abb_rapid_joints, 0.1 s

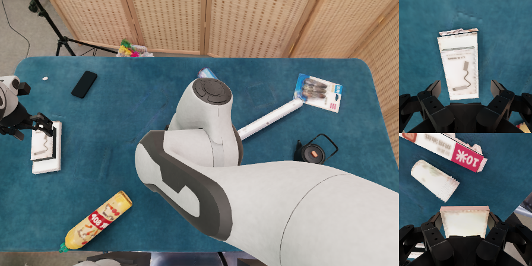R joints 36 -4 3 -145 30 142 35, 336 72 168, -14 28 -95, -91 -42 1, 74. L joints 35 15 -3 -130 4 136 -25, 415 516 94, -15 -6 -99, 16 -99 3, 85. Camera 154 -5 853, 37 1 -93, 5 -100 1
T_ROB_R: MoveAbsJ [35.6,-3.6,3.2,-145.2,29.6,141.9,35.2], vmax, fine, tool0;
T_ROB_R: g_MoveTo 74.4;
T_ROB_L: MoveAbsJ [35.3,15.1,-2.8,-130.4,3.6,136.1,-24.8], vmax, fine, tool0;
T_ROB_L: g_MoveTo 84.5;

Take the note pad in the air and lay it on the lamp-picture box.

T_ROB_R: MoveAbsJ [36.3,-0.5,4.1,-141.7,29.2,142.1,37.2], vmax, fine, tool0;
T_ROB_R: g_MoveTo 34.5;
T_ROB_L: MoveAbsJ [37.1,7.1,-5.6,-138.7,-3.3,139.9,-10.4], vmax, fine, tool0;
T_ROB_L: g_MoveTo 84.8;
